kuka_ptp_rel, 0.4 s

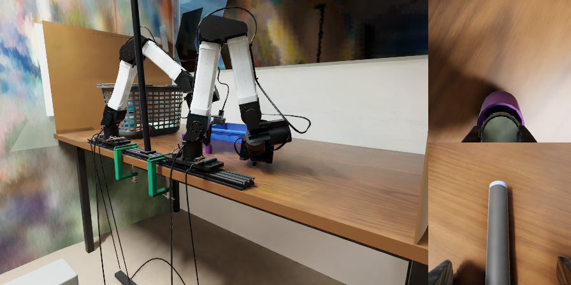R joints -54 100 22 0 -57 -71, 235 -337 14, 75 39 -54, 44 -90 -4, 59. L joints -62 113 74 -33 1 -1, 200 -123 48, 14 -27 -95, -88 -47 0, 20. Camera -519 -792 242, 74 64 -20, 66 -75 0

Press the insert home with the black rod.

R: PTP_REL {A1 -0.07, A2 -0.10, A3 0.27, A4 -0.53, A5 -0.05, A6 -0.27}
R: GRIP(40.3)
L: PTP_REL {A1 0.06, A2 0.48, A3 -0.04, A4 0.47, A5 0.02, A6 0.06}
L: GRIP(13.8)
